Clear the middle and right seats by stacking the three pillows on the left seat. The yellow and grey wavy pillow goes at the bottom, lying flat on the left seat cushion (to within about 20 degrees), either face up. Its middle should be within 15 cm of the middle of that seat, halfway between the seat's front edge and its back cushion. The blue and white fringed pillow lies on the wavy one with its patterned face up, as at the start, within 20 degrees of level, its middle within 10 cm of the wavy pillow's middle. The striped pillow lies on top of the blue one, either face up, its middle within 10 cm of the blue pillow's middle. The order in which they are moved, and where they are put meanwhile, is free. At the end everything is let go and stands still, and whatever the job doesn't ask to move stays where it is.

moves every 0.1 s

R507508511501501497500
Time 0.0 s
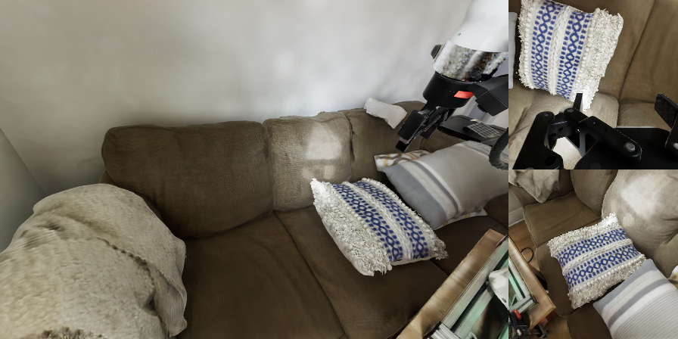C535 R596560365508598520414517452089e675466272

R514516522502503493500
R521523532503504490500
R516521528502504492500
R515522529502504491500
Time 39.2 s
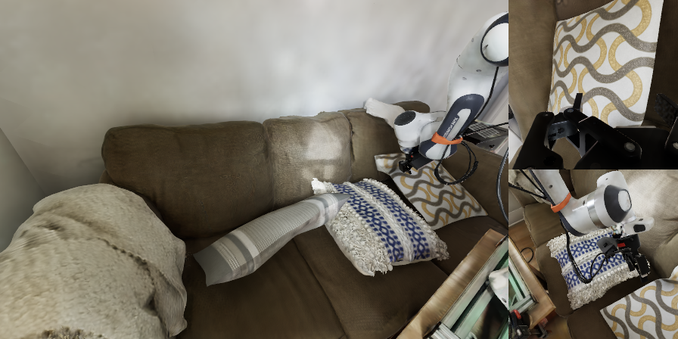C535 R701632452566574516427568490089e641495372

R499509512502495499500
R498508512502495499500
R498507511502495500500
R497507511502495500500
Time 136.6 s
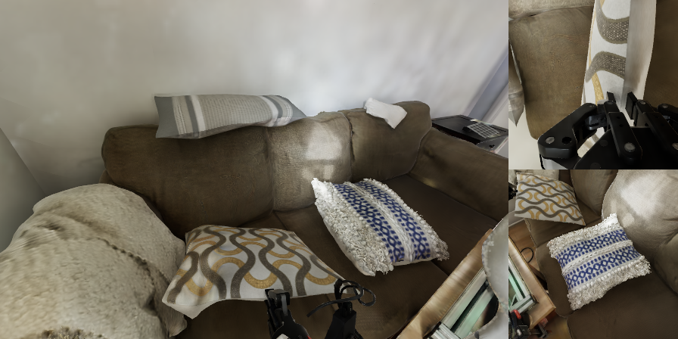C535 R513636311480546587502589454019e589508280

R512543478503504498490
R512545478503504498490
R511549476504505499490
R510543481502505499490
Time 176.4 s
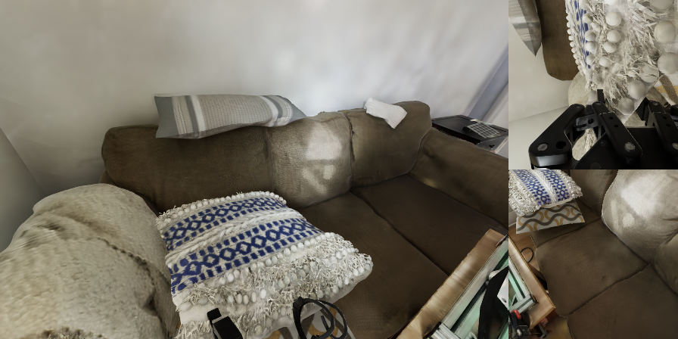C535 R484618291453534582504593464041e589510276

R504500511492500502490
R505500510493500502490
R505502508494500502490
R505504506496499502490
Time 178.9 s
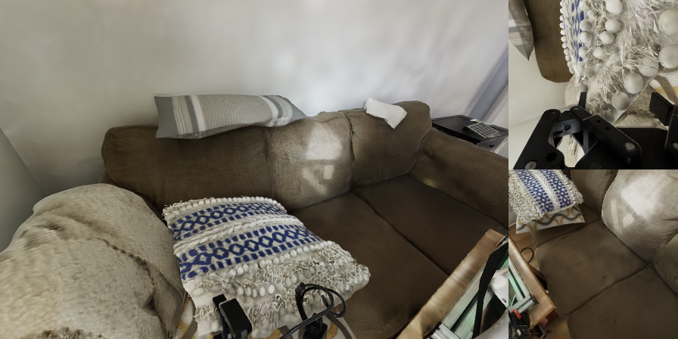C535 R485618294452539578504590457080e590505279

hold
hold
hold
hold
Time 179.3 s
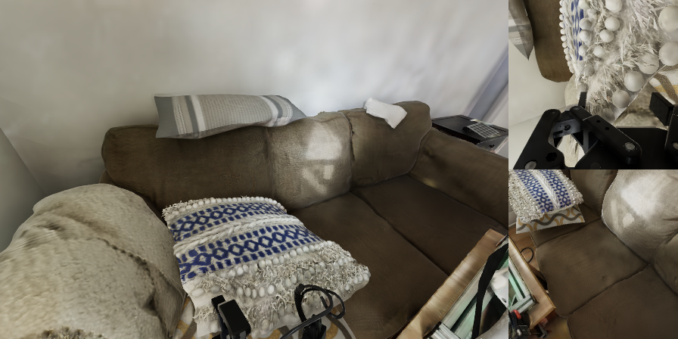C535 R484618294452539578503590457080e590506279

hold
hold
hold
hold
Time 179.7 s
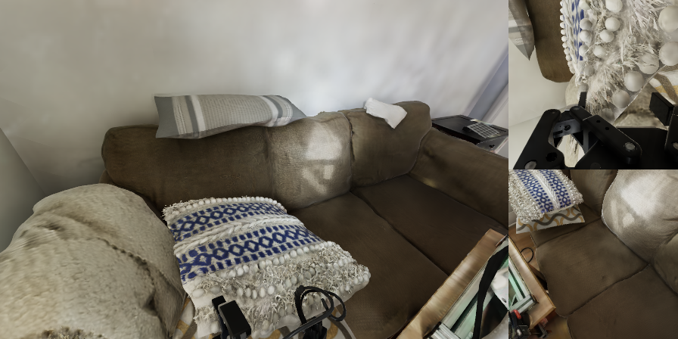C535 R485618294452538579503591458080e590506279

hold
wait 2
R508497488500500500509
R516494476500500500509
R519492469501500500507
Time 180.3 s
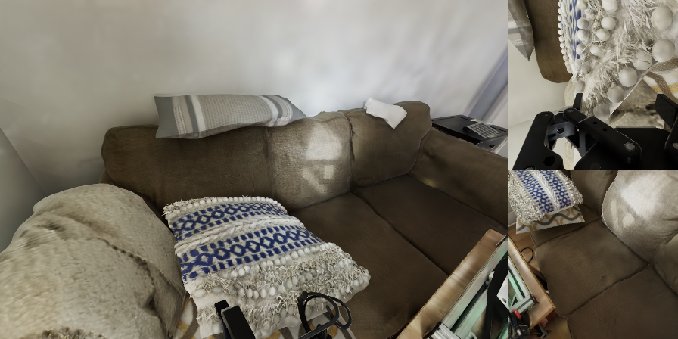C535 R487618291453538579503591458089e591506277

R524480463499500499500
R526470459496499498500
R521447469490499495500
R516427481486498491500
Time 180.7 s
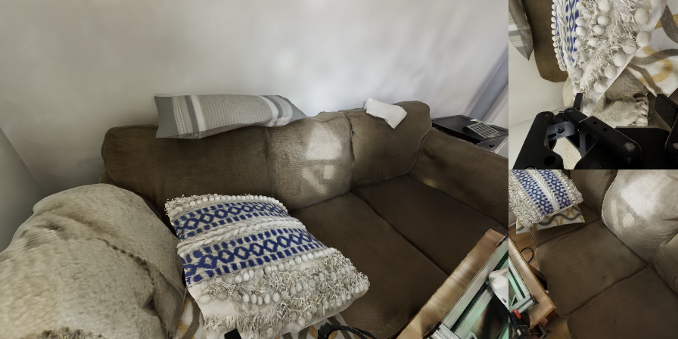C535 R492612278455543578504589454089e595501275

R520420508484498488500
R527424530483496486500
R534444545486495486500
R540462549489495488500
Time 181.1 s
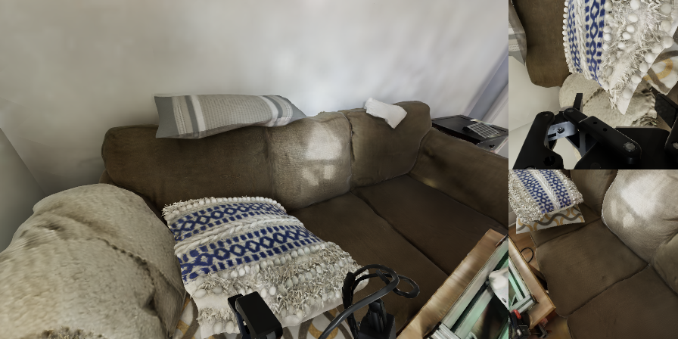C535 R495592284461558571514580442089e604483285

R544476546491495489500
R538486532494495492500
R537486529494495493500
R536484530494495493500
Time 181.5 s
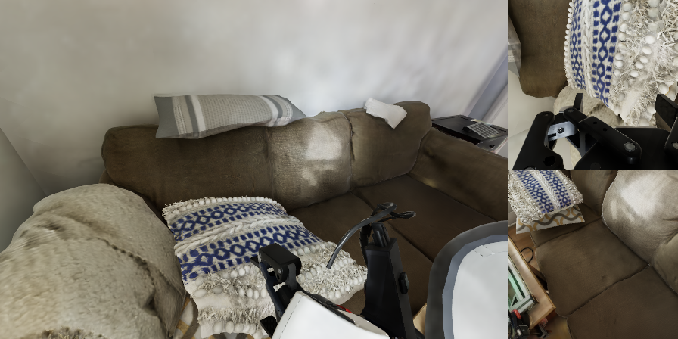C535 R504588294465565567522575438089e612474293

R536480535493495492500
R530481530494495494500
R530479532494496494500
R532479533494496494500
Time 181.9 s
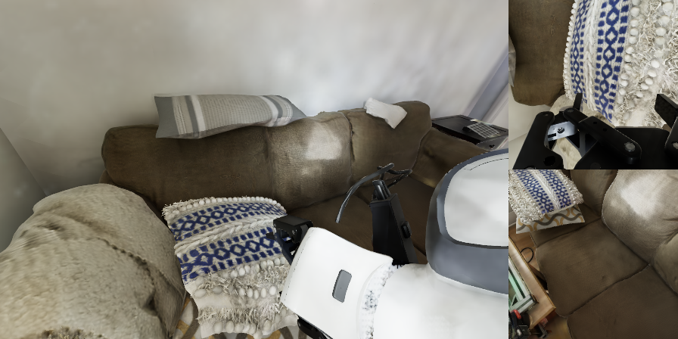C535 R511585303469571563528570435089e620468298

R535479536493496493500
R530482530494496495500
R531482532493499497500
R532484533492502498500
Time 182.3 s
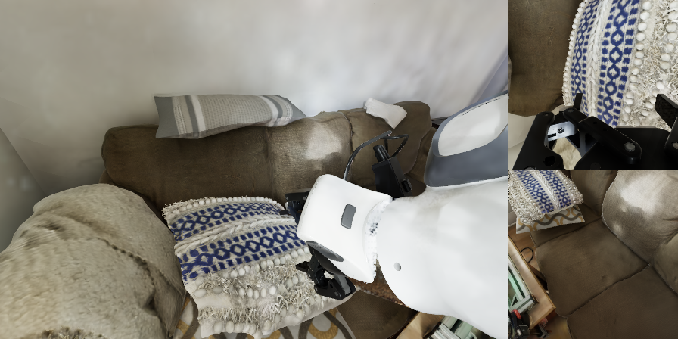C535 R517582312473576560532565431089e627464302

R534484537491504499500
R528486530492502500500
R529486532492504501500
R531486533491506501500
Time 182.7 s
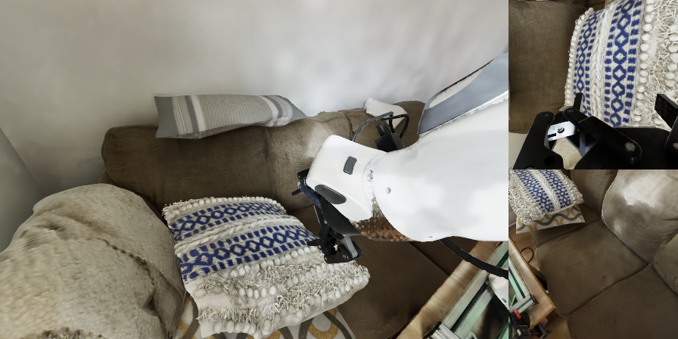C535 R525579323480581555527559424089e635461305

R533486536490507501500
R527487529492505502500
R528487531492506503500
R530487532491507503500
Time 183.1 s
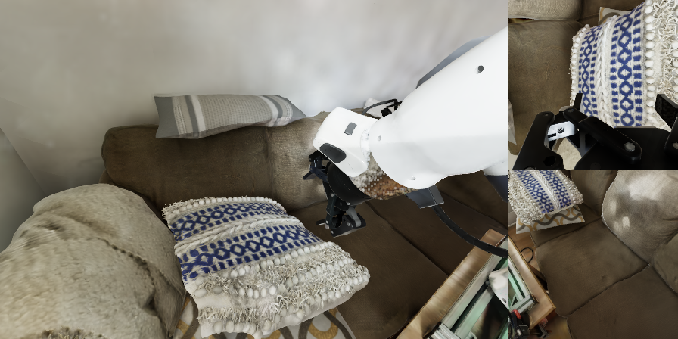C535 R531577331484584551521553418089e641459307

R533487536490508502500
R527488529492505502500
R527487530493505503500
R528487530492506503500
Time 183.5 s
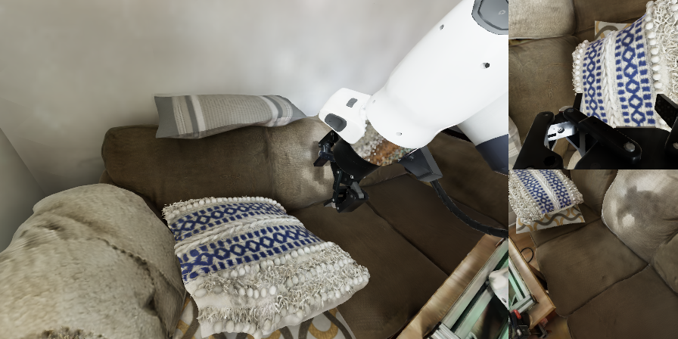C535 R539575343490589545511546412089e647458309

R531487534491508503500
R526488528493506503500
R526488529493506503500
R527488530492507503500
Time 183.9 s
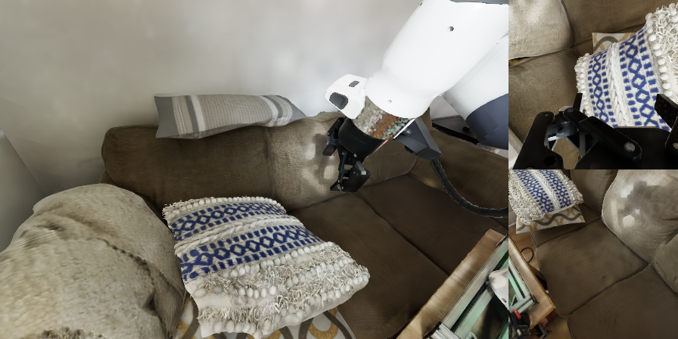C535 R545573352494592539502539408089e652457311

R530488534491508503500
R526489529493506503500e525499497
R528488530493507503500e524499496
R529488531493508502500
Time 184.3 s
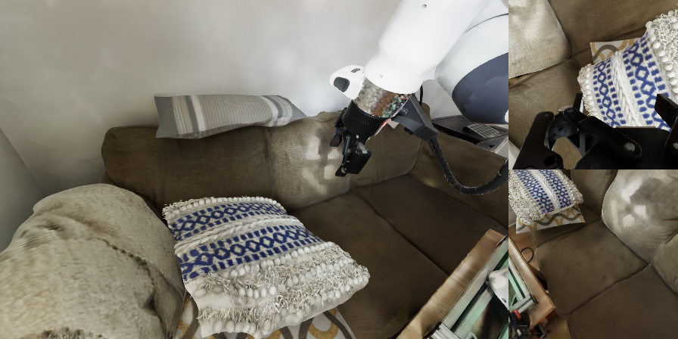C535 R552571362496595531492531405089e656457311

R531487534492509502500
R526488527494506502500
R527487529494507501500
R528486531494508501500
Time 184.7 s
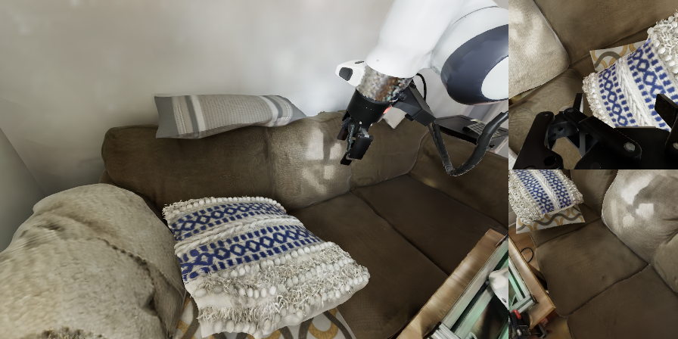C535 R558570370497597524484524404089e659457312

R530484536493509501500
R524485531494507501500
R525485532494507501500
R526485533493508500500
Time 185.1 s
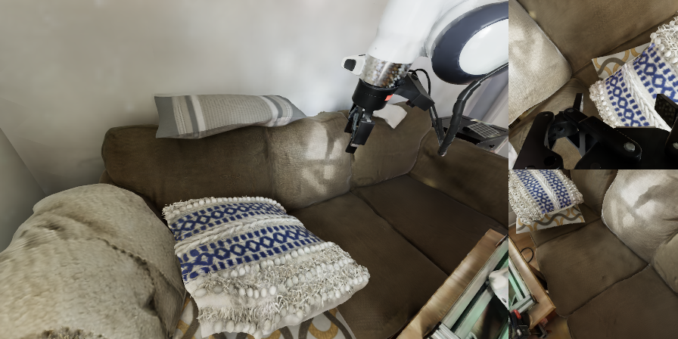C535 R566568380499599516473515405089e661457313

R528485537493510500500
R523486532494508500500
R523488534494508500500
R523489536493508500500
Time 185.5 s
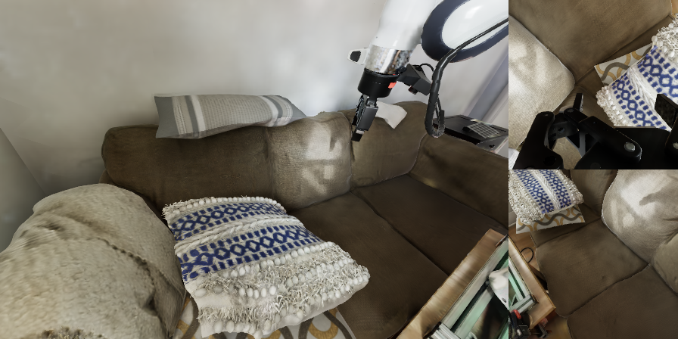C535 R573565389500600508464508407089e661458315

R525490541492510500500
R521491535494508500500
R520493538493510503500
R519495540492513506500
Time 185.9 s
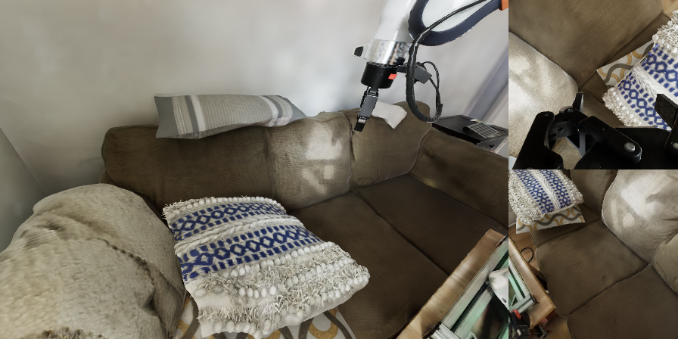C535 R578563397499600501455500411089e659458317

R515496533494510505500
R514499533493511508500
R511501531493513511500
R511502533491515514500
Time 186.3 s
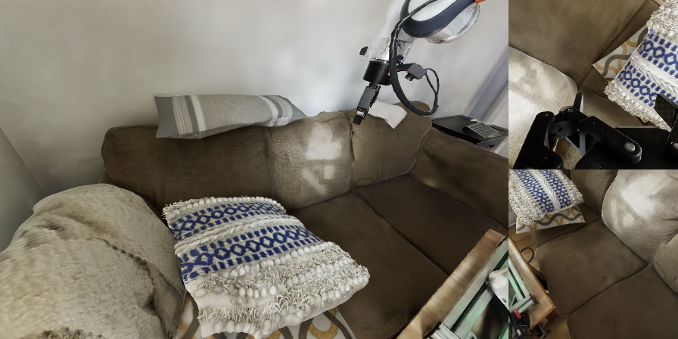C535 R581564406486599491443485419089e656458320

R513503537492516515500
R513503540492517516500
R513504540493517516500
R512504540493517515500
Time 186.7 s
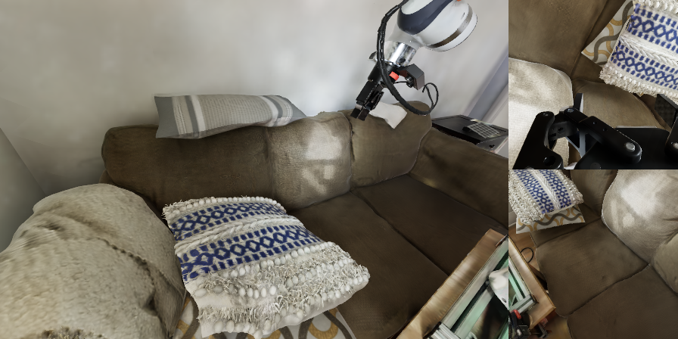C535 R584565415466593485433466434089e653459324

R513505539492517515500
R513505538491516515500
R514505538491516515500
R515505539491516515500
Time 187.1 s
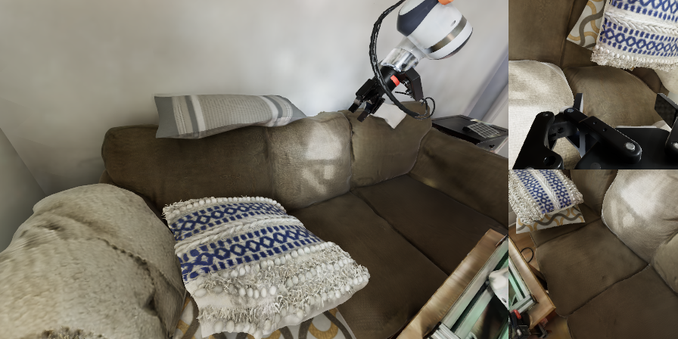C535 R586566424450585484431449449089e648461328

R515506539491516515500
R515506539491517515500
R516507538491517514500
R516507538491517514500
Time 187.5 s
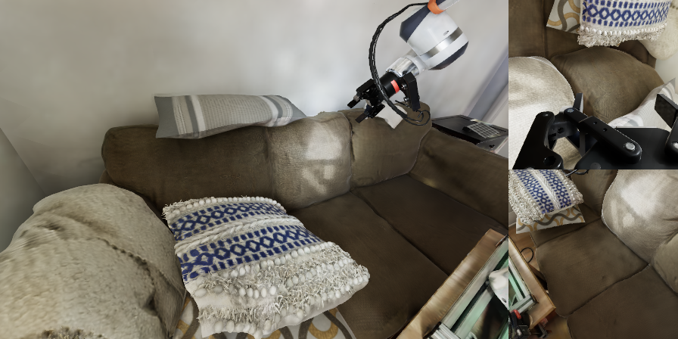C535 R588567435431571488434431470089e642465337

R516507537491516515500
R516507537490516515500
R517508537490517516500
R511510537491515517500e500520534
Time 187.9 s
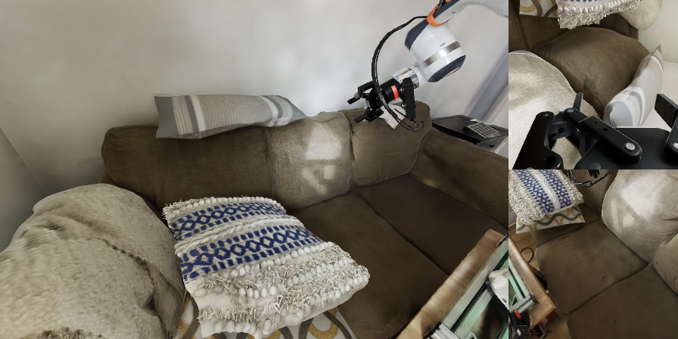C535 R591569445418556495444418489089e638470345

R506511536492514518500e501522535
R491514532497509520500
R480516529502504520500
R480516521504501515500
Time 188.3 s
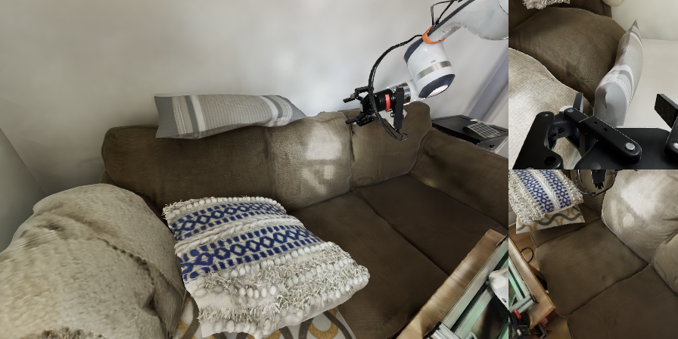C535 R588571452408539502461408496089e638476354

R476517520505499515500
R473516521507498516500
R480512520506499514500
R480515520506499515500
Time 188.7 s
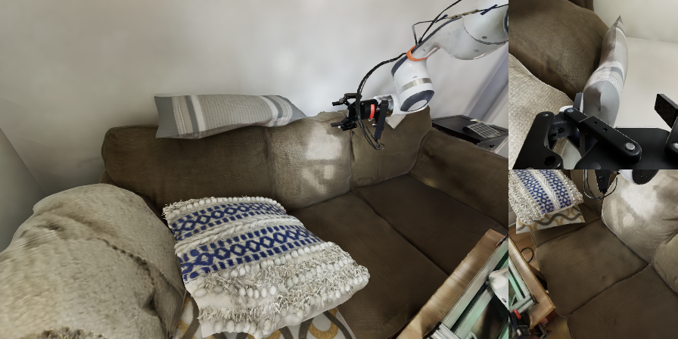C535 R576576457402522503478403490089e634486363

R481514520506499515500
R482513520506499515500
R490511516505499510500
R493509514504499508500
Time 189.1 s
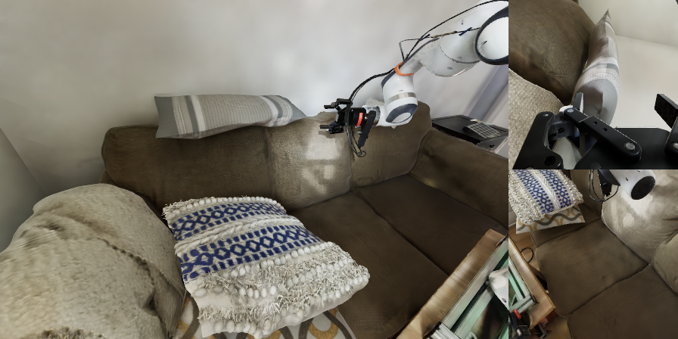C535 R569580461400508502492402484089e632495369

R494506513504499508500
R495504513504499508500
R496505512503500507500
R498505511502500506500
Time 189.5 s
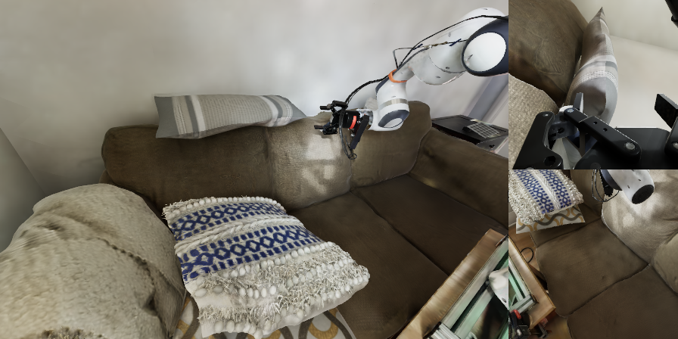C535 R565581463400501502499402481089e632500372

R499505509502500505500
R500504509502500505500
R501503509502500505500
R502503508502500504500
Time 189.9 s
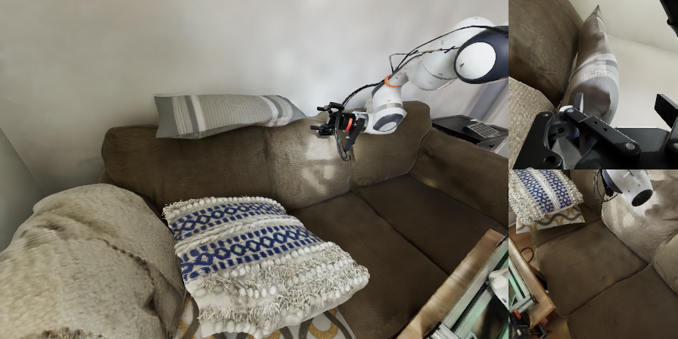C535 R562582465400496501504402478089e632505374

R504503507501500503500
R506502506
R507500505
R508499505
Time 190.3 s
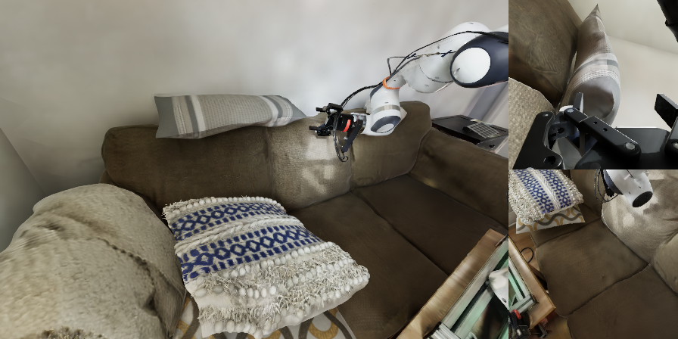C535 R561583465400494500505403478089e631507375

R509499504
R508500503
R506501501
R502501499
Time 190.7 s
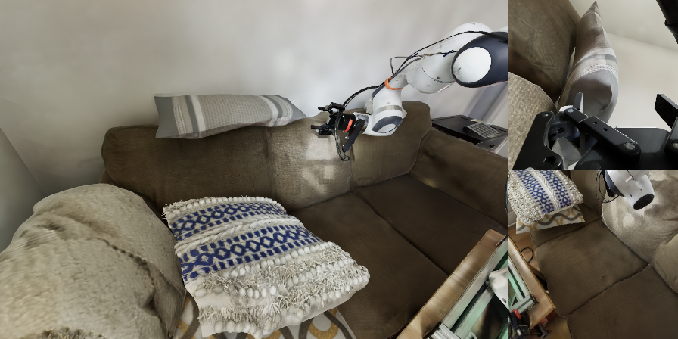C535 R564582467400493502507403478089e633507376

R499502498
R498501497
R498501498
hold
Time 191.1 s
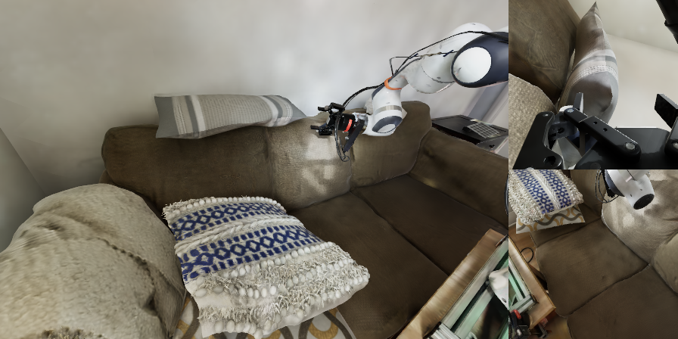C535 R563582466400493501507403478089e633507376

hold
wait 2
R487501500
R472501501
R473502501
